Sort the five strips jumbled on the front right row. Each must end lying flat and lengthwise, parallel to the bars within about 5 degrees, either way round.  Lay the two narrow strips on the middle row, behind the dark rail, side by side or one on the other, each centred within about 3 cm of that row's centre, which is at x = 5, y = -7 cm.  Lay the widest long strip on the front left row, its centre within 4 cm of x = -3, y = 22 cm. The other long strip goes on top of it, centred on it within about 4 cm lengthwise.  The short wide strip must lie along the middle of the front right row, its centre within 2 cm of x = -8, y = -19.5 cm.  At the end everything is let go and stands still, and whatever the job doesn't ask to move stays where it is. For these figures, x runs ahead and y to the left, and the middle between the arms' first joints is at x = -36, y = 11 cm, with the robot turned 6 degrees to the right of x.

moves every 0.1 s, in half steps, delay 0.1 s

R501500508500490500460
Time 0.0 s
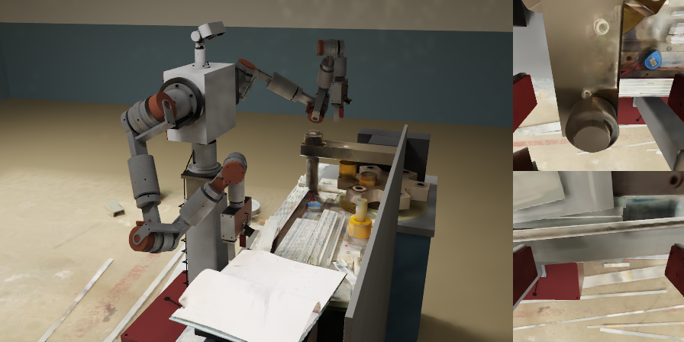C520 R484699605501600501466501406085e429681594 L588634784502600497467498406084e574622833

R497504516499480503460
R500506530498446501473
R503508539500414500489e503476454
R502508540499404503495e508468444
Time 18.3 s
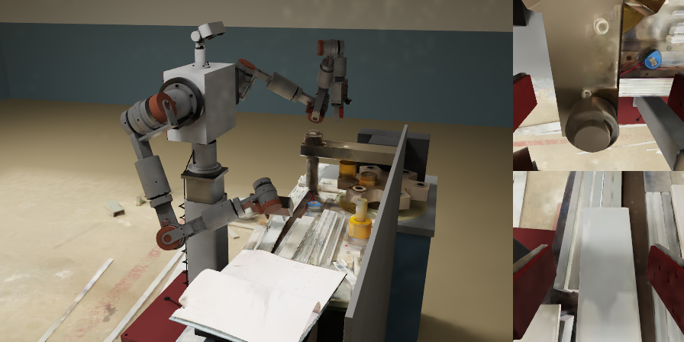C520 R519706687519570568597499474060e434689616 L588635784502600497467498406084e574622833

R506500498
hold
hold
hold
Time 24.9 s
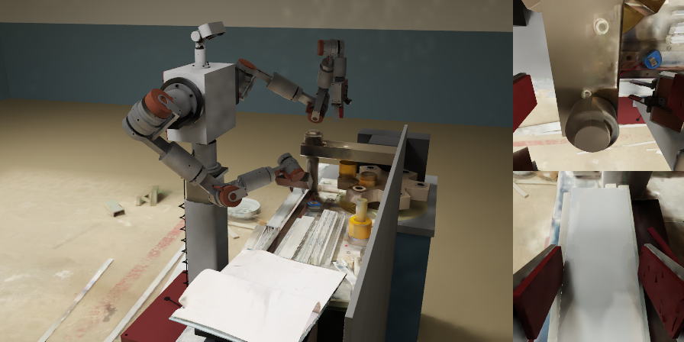C520 R545713770524570567594501466048e466674667 L588635784502600497467498406084e574622833

hold
R500502500
R500506500
R500504500500500500514
R500502500500500500511e505500490
R500502500500500500507e507500489
hold
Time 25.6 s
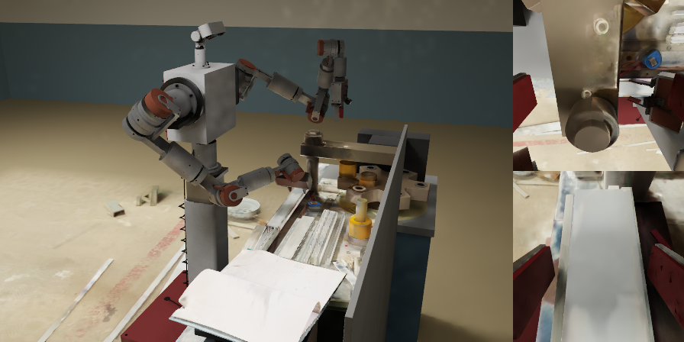C520 R545713771524570568594500466060e466674666 L588635784502600497467498406084e574622833

hold
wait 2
R499494498
R500486500
R491468482498500501493
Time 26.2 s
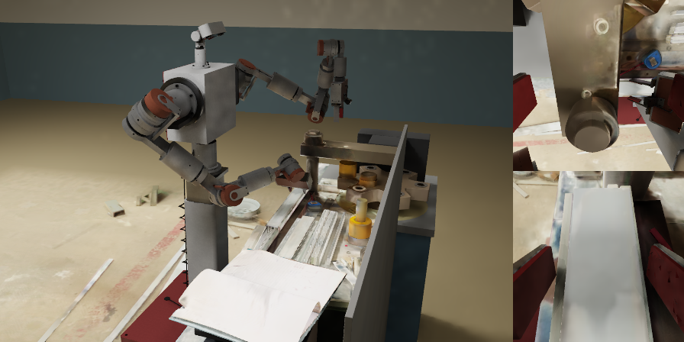C520 R545712771524570568594501466060e467674664 L588635784502600497467498406084e574622833

R484450461494500500493e524498453
R470466417490498501500e518510419
R459490379486496503500
R452502366484498504500
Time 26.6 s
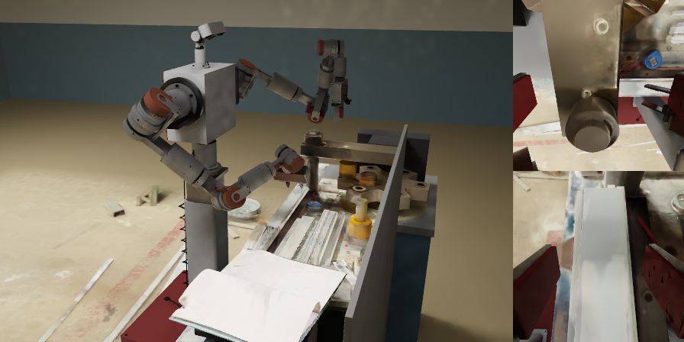C520 R540704758523573564594499467054e469675654 L588635784502600497467498406084e574622833

R451504364482500504500
R450506367481498507500
R450506367481498507500
R450506367480498505500
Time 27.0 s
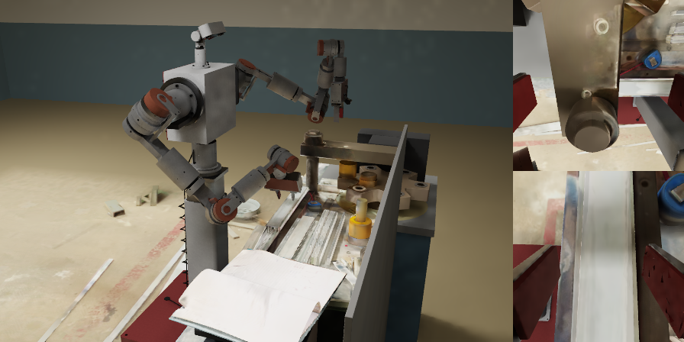C520 R529705729518582554595499469053e466679635 L588635784502600497467498406084e574622833

R450506365479498506500
R450504367479498507500
R451506364477498508500
R450504367477498506500
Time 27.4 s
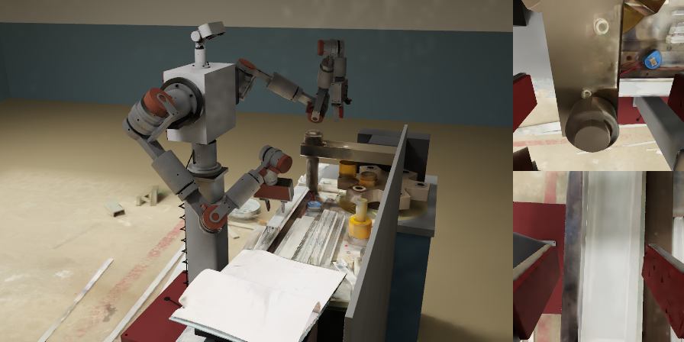C520 R516707697512592539596500471053e460679615 L588635784502600497467498406084e574622833

R450504365479498506500
R450506365481498507500
R448504368480498505500
R450504365480500505500
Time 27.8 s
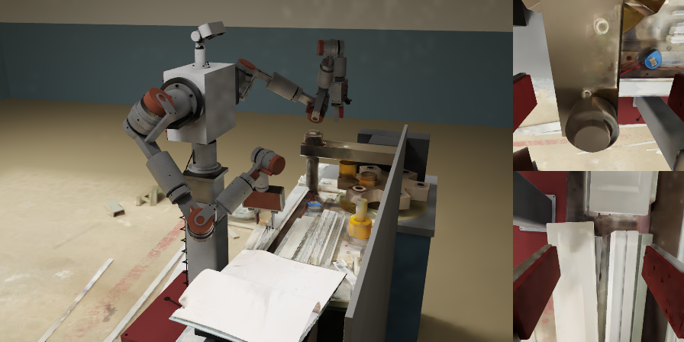C520 R505707669507597524596500473053e454675598 L588635784502600497467498406084e574622833

R450504365481498507500
R450504367483498506500
R449504370485500505500e426480429
R456504388489500504500e429482443
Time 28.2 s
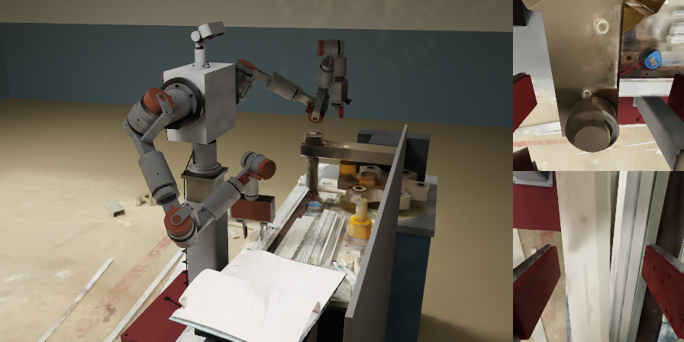C520 R495707640504599512597499474053e442671582 L588635784502600497467498406084e574622833

R463502409492500503500
R478500444
R491500474
R497500491
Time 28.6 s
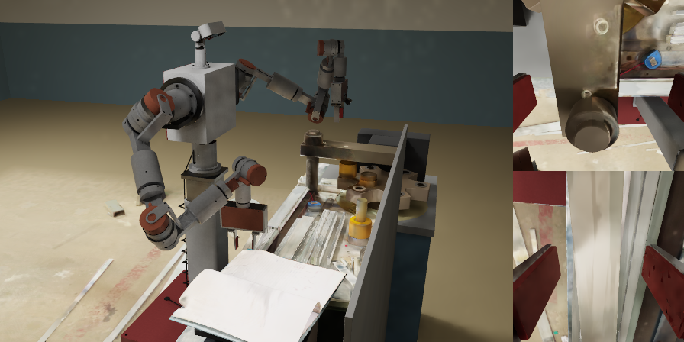C520 R489708627502600508597500474053e433668574 L588635784502600497467498406084e574622833

hold
hold
hold
R498510501
R498520501
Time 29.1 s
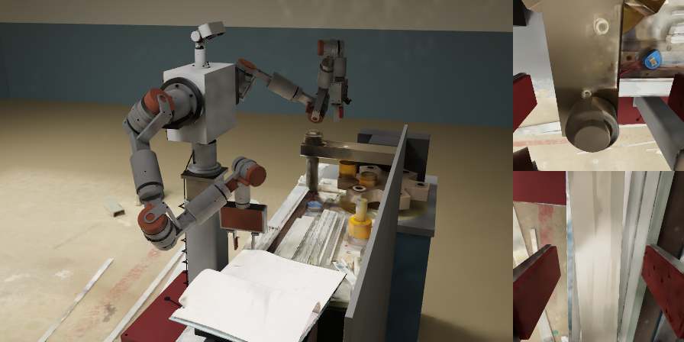C520 R489708627502600508597500474053e432668573 L588635784502600497467498406084e574622833

R496530501
R496536501500498500500
R496524501
R498512501
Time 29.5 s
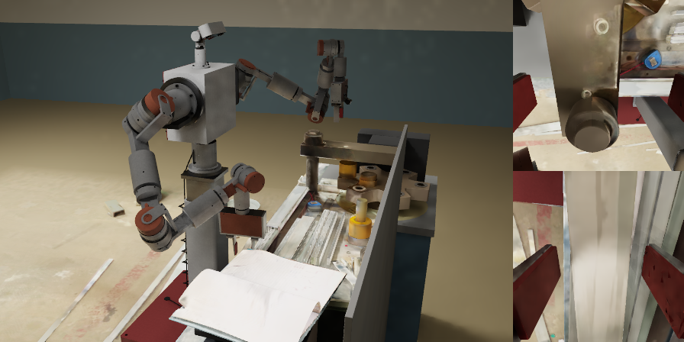C520 R489714627503600509597499476053e429669573 L588635784502600497467498406084e574622833

R500504500500500500460
R499500498500500500460
R500500500500500500462
R500500500500500500462e498506507
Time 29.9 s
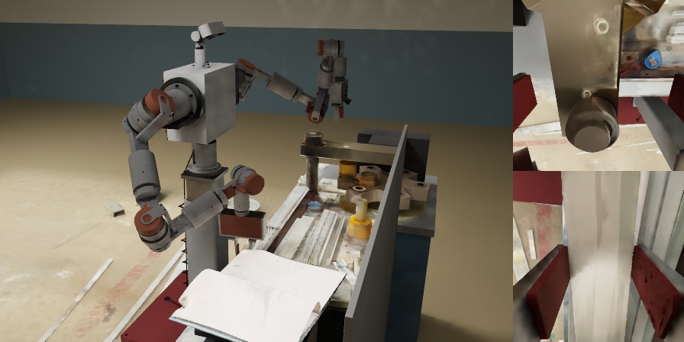C520 R489715627503600509597499476039e428669574 L588635784502600497467498406084e574622833

R500500500500500500462
hold
hold
hold
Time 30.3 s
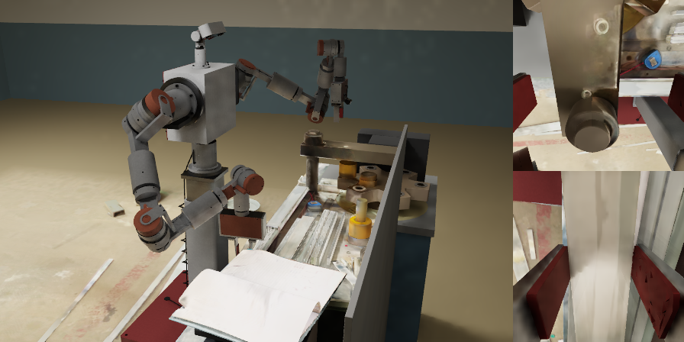C520 R489715627503600509597499476039e428669574 L588635784502600497467498406084e574622833

hold
R500496500
R500490500
R505474515
R513460531
R531472570
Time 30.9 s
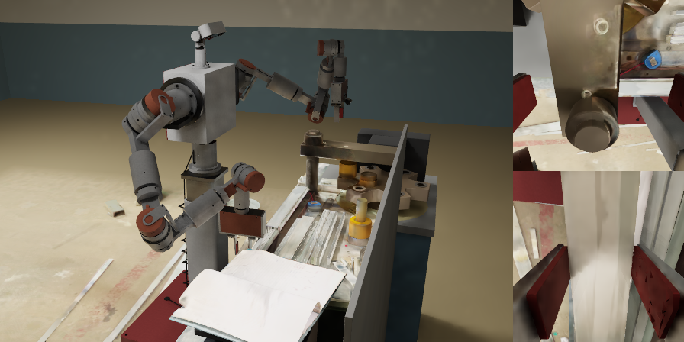C520 R489712629502600508597501475039e432670577 L588635784502600497467498406084e574622833

R545486603
R549492618500500500490
R550496616e586524603
R549498618502502499490e576520606
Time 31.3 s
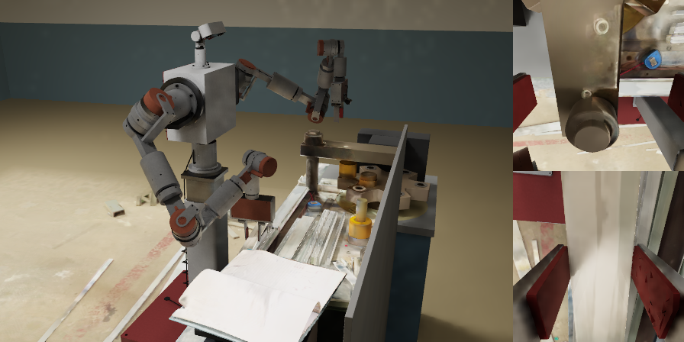C520 R498709650502600508597500475039e450674592 L588635784502600497467498406084e574622833

R548498617501504497490
R547498615500504500490
R547498619
R548498617500504500490
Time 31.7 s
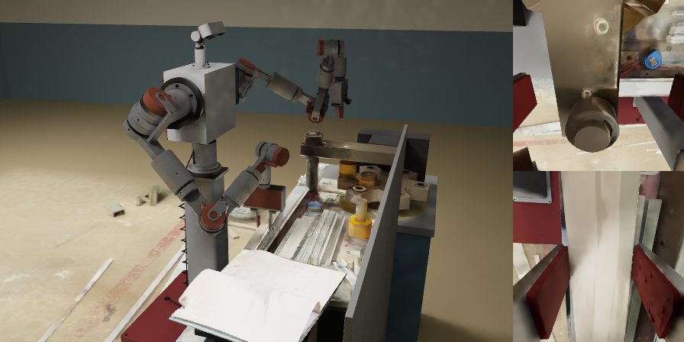C520 R508709674502600508596501471039e465675613 L588635784502600497467498406084e574622833

R549496618
R549498618501504497490
R546498615
R546498615500502500490
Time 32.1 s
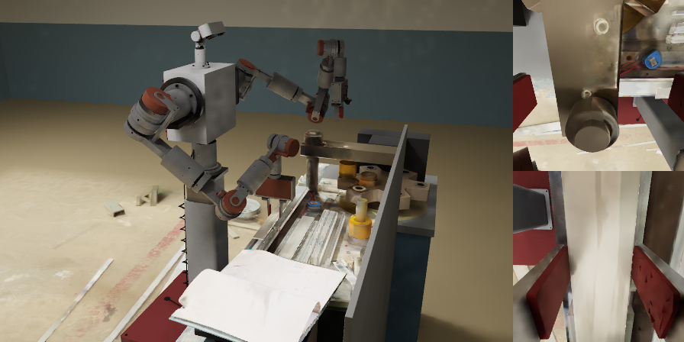C520 R518709699502600508595500468039e476671634 L588635784502600497467498406084e574622833

R546498615
R544502610
R540506607
R526516567
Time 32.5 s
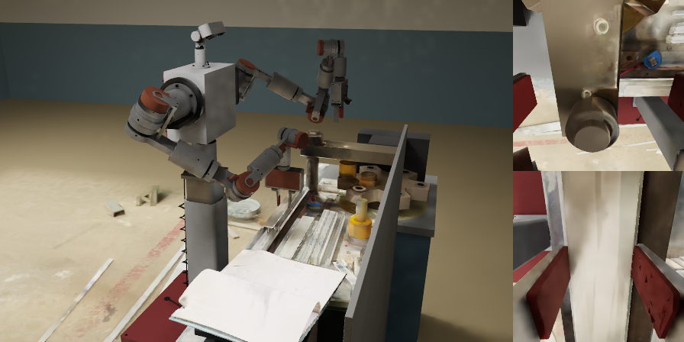C520 R529710726502600509594501466039e483663654 L588635784502600497467498406084e574622833

R511524532
R504516511
R501506502
hold
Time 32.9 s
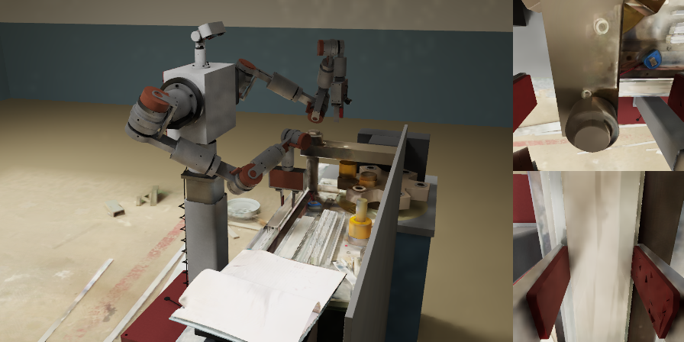C520 R532713729503600508594500466039e484661661 L588635784502600497467498406084e574622833

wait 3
R498502501
R500504500
R500504500500502500514
R500502500500502500511
R500500500500500500507
hold
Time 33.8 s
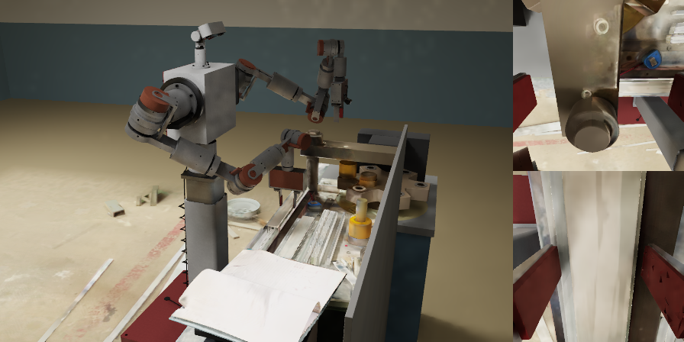C520 R532713730503600508594500467051e484661661 L588635784502600497467498406084e574622833

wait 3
R500494500
R500488500
R502472482500500500516
R502458465498500501516
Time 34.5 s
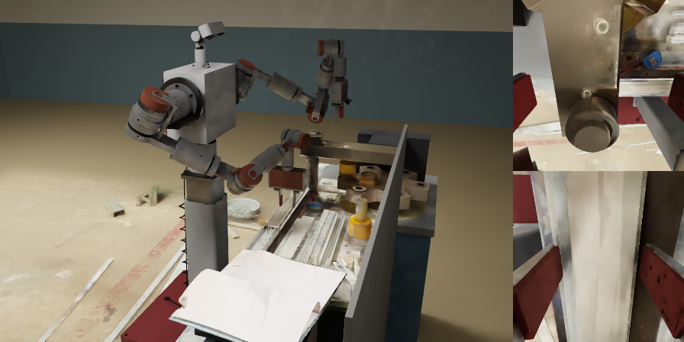C520 R531710729503600508594500467061e484661658 L588635784502600497467498406084e574622833

R507472425496500501505
R510488392
R512498379496500501500
R512506374
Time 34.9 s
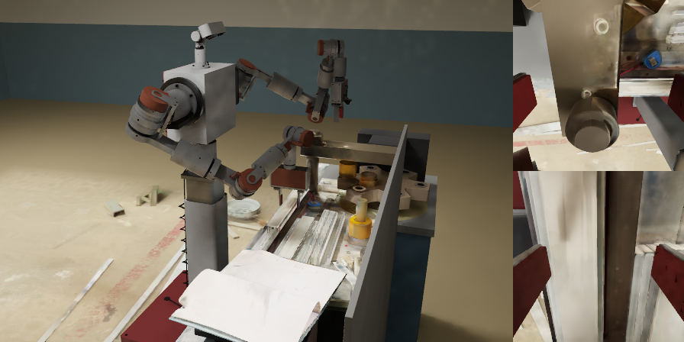C520 R533707709502600506594500467066e485662645 L588635784502600497467498406084e574622833

R511508377496502501500
R511506377494500502500
R512506379
R512506379496502501500e478510432
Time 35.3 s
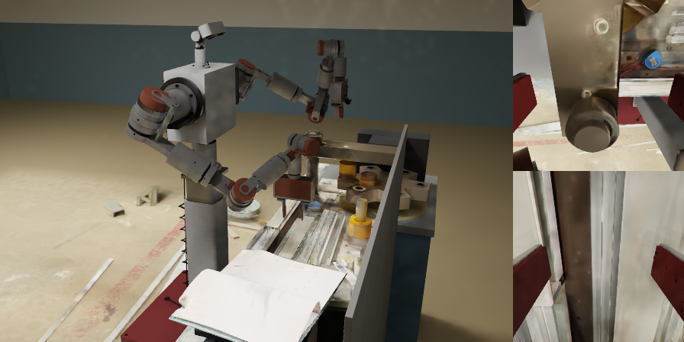C520 R535708686501600503595500467066e484664630 L588635784502600497467498406084e574622833

R510504397e477510449
R506502417498502501500
R503502448
R502502476
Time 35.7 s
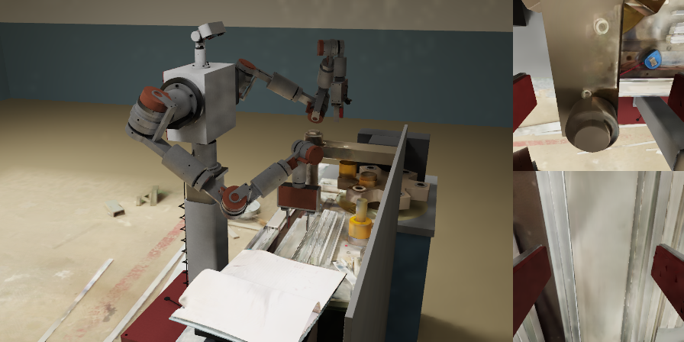C520 R537708664500600501594500466066e480665617 L588635784502600497467498406084e574622833

R502502493
hold
hold
hold
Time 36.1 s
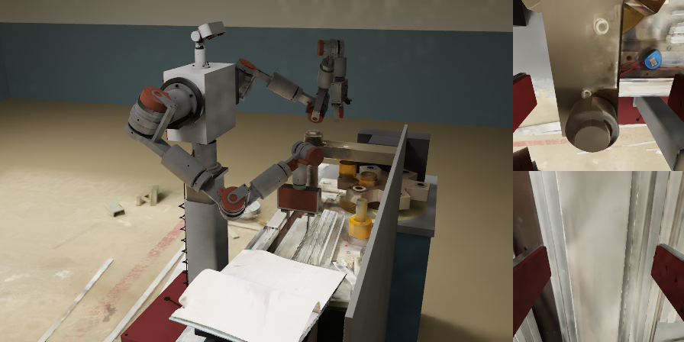C520 R537708663500600501594500467066e480665616 L588635784502600497467498406084e574622833

R498510501
R498518501
R496528501
R494536502
R496526499
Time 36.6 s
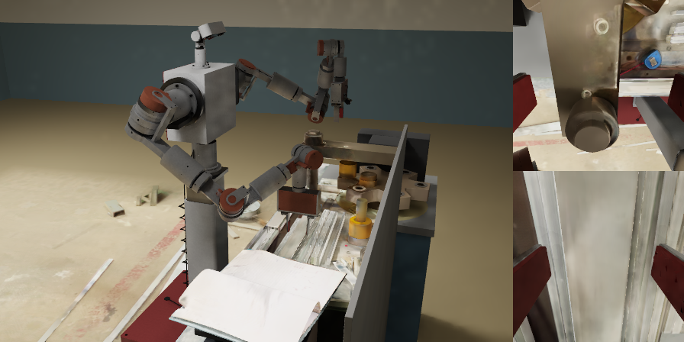C520 R537713664501600502594500467066e478667616 L588635784502600497467498406084e574622833

R497512499e491510512
R500504500500500500460e496508512
R501502502498500501460
R498500501498500501460
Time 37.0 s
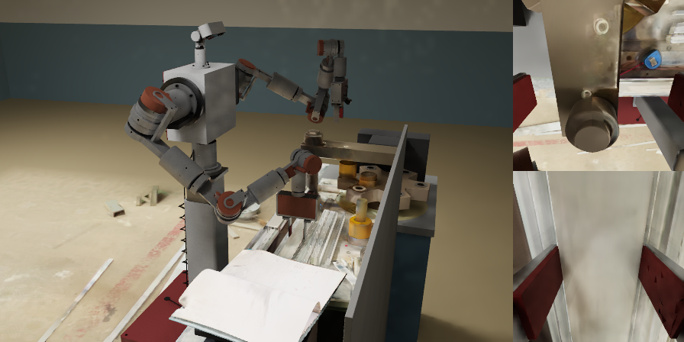C520 R537715664501600501594500467048e476668617 L588635784502600497467498406084e574622833

R500498500500500500460
R500500500500500500460
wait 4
R500494500
R500488500
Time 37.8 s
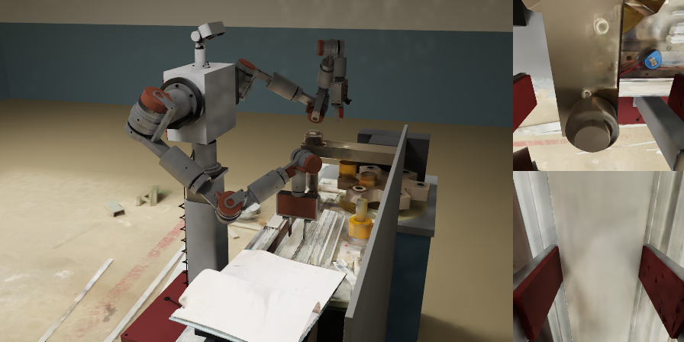C520 R536715664500600501594500467048e476668617 L588635784502600497467498406084e574622833

R481474488
R462462476
R427474452
R398488435
